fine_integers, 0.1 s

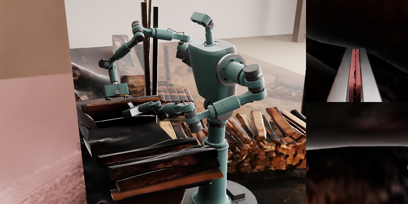R 450 -350 33, -3 54 -84, 100 4 0, 86. L 450 -201 39, 40 -80 -45, -89 -46 2, 0. Camera 961 1676 823, -32 -88 -34, -94 34 0
44996,-35014,3283,-18495,-19263,-5453,8600,44985,-20121,3870,19569,-11842,11879,0

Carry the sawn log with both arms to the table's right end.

44996,-35016,3283,-18493,-19266,-5453,8600,45059,-20323,3874,19520,-11823,11858,0
